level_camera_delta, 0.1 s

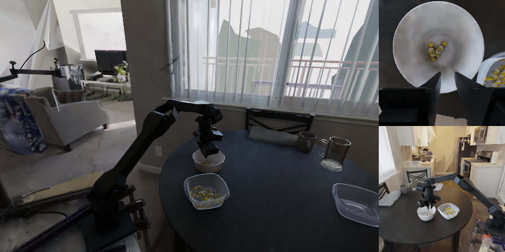R 76 511 810, 5 100 5, 29 3 -96, 22. Camera 617, 0 41 91, 100 0 0

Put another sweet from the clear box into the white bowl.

R501501473499501500502
